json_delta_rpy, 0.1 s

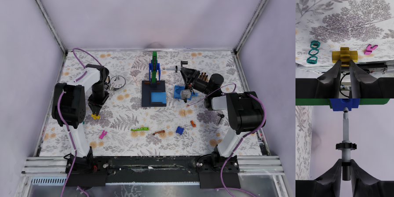R 426 -158 192, 52 85 -1, 0 1 100, 16. L 257 285 71, -22 12 -97, -35 -94 -4, 14. Camera -192 20 958, 51 0 -86, -1 -100 0

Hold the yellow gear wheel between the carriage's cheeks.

{"right": {"grip": 0.00}, "left": {"position": {"x": 5.5, "y": -5.9, "z": 2.7}, "rotation": {"roll": 1.5, "pitch": -3.3, "yaw": -1.7}, "grip": 0.00}}
